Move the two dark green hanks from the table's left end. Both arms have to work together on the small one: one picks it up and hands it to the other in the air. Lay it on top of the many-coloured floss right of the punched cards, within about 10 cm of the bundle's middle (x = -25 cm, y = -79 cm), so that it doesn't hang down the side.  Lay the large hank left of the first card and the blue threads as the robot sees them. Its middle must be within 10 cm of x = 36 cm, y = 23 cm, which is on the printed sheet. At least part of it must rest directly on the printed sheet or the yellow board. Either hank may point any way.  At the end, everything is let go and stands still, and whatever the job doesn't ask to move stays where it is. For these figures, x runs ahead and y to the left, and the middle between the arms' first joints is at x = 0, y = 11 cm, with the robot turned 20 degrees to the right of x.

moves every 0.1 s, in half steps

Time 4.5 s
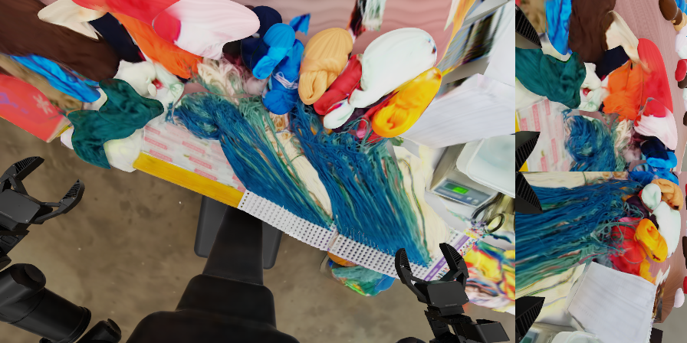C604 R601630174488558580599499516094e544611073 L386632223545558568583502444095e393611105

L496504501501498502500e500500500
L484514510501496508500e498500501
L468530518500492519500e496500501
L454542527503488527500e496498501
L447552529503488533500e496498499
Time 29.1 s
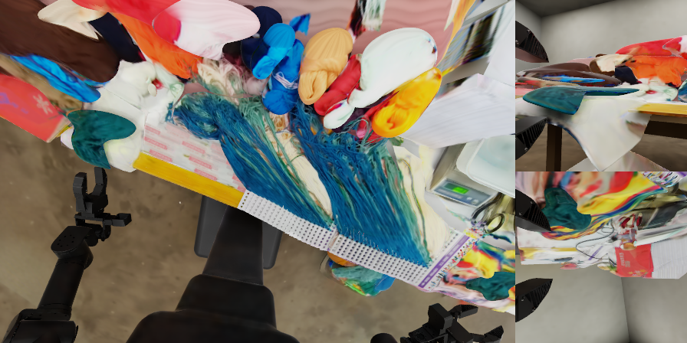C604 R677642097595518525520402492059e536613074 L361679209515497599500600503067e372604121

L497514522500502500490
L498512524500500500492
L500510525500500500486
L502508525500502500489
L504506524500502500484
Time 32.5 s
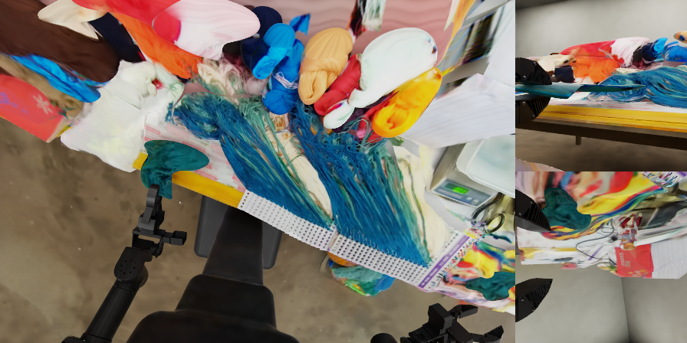C604 R677642097595518525520402492059e536613074 L415675195524500597499600500009e388600096

L501520502
L502524499
L504524499
L502520499
L502516499e493510515
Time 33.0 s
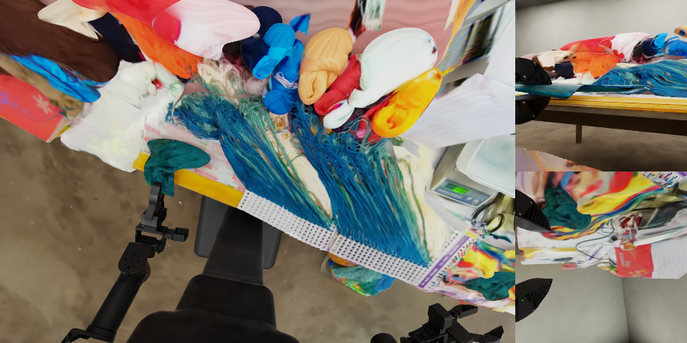C604 R677642097595518525520402492059e536613074 L415680195523500597499600500009e389604099

L501508497499500498514e490504514
L502504499499502498506
L499502496500500500525
L497502491500500500521
L495502480500500500536
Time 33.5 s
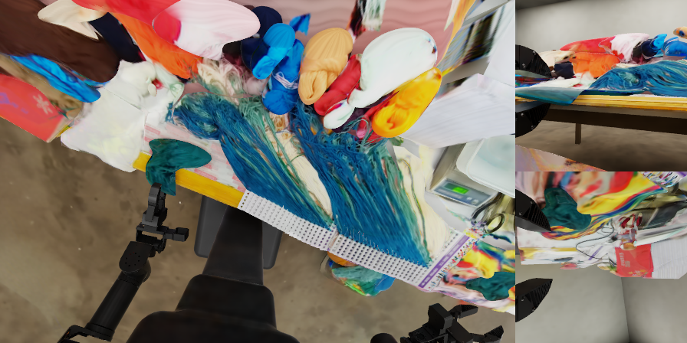C604 R677642097595518525520402492059e536613074 L415681195524499597500600501035e388604100

L494502472498500501526
L493500469497500499532
L494496470499500498522
L493484469500500500527
L490472465500500500518
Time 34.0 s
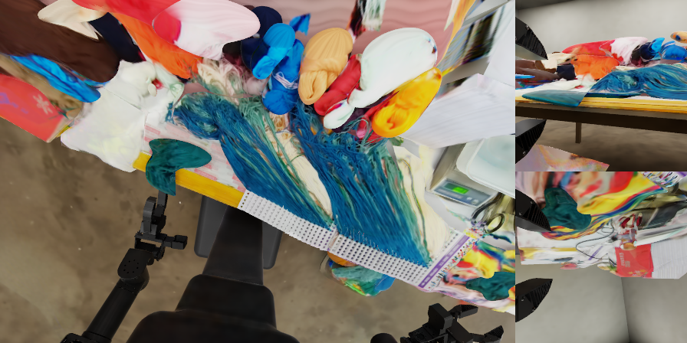C604 R677642097595518525520402492059e536613074 L414679188524500597500600500073e387601097

L487450456498500501517
L485434450498500501510
L486432448500500500505e472426468
L485434452e474428475
L494464472
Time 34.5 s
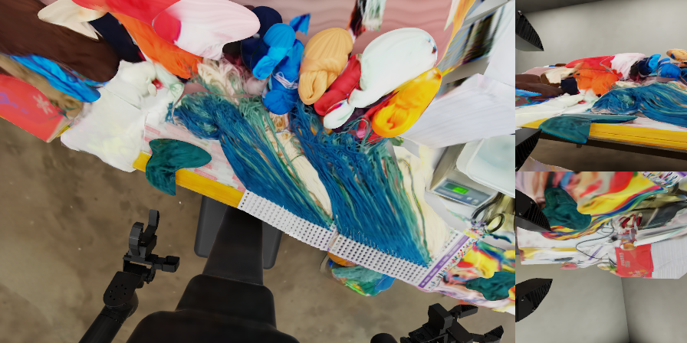C604 R677642097595518525520402492059e536613074 L411663176524499597500600501090e382585089

L496490489
hold
hold
hold
hold
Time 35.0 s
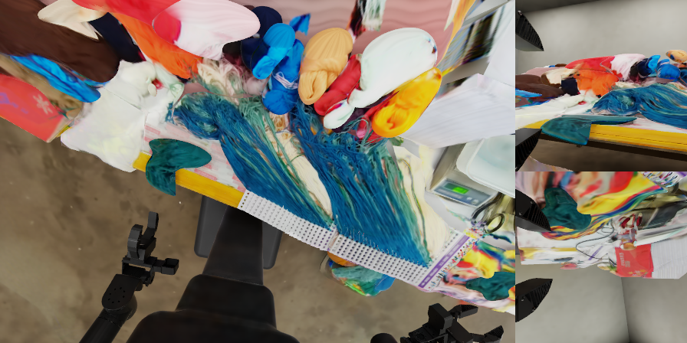C604 R677642097595518525520402492059e536613074 L411663176524500597500600500090e382583088

hold
hold
hold
hold
hold
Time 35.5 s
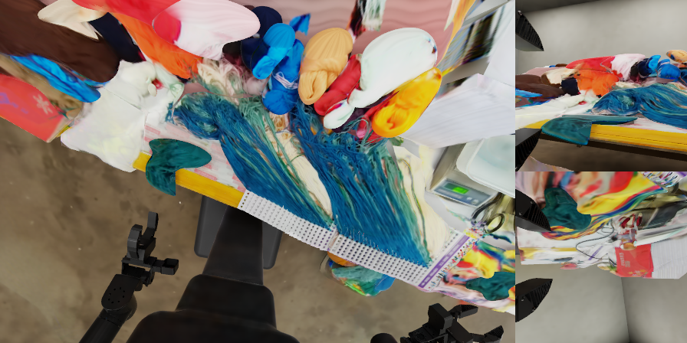C604 R677642097595518525520402492059e536613074 L411662176524500597500600500090e381583088

hold
hold
hold
hold
hold
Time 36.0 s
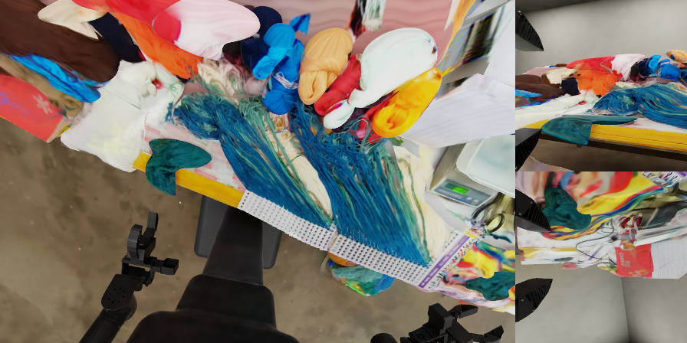C604 R677642097595518525520402492059e536613074 L411662176524500597500600500090e381583088

done
